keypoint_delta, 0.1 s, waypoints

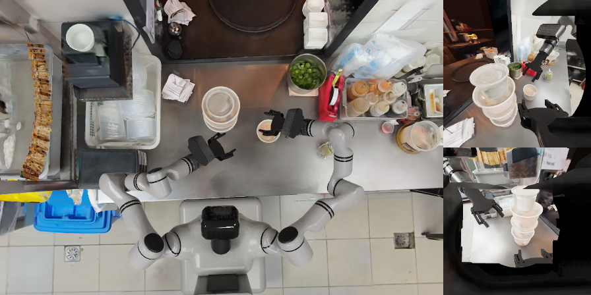R 174 1321 224, -66 72 21, 30 -1 95, 62. L 28 1281 139, 66 62 42, 53 0 -85, 62. Camera 1537, 1 100 10, 100 -1 0

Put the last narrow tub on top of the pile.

R517520494493493501493495501 L520516498502498500502499500
